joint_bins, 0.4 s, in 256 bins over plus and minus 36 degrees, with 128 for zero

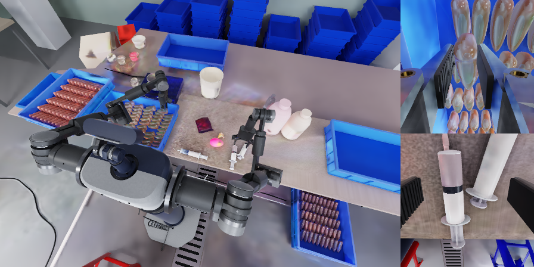R joints -57 64 89 -103 34 136 11, 454 -412 91, -3 2 -100, -1 -100 -2, 74. L joints -147 -98 146 -70 -36 111 32, 585 165 134, 8 11 -99, -100 -2 -8, 21. Camera -135 -289 1122, 50 13 -85, 26 -96 1

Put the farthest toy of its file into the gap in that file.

128 128 128 128 128 128 128 253 147 153 145 48 108 157 61 57
